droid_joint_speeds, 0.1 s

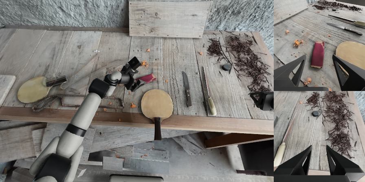R joints -30 56 2 -74 35 49 -33, 615 -536 81, 71 5 -71, 6 -100 0, 42. L joints -41 5 -20 -67 4 33 -48, 712 -18 52, 42 -71 -56, -86 -51 1, 79. Torso joints 629. Base. Camera 319 -32 624, 48 4 -88, 5 -100 -2

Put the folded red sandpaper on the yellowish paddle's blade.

[0.00, 0.00, 0.00, 0.00, 0.00, 0.00, 0.00, 0.53, 0.04, -0.06, 0.02, 0.05, -0.03, -0.06, 0.06, 0.11, 0.000, 0.000, 0.000, 0.00]
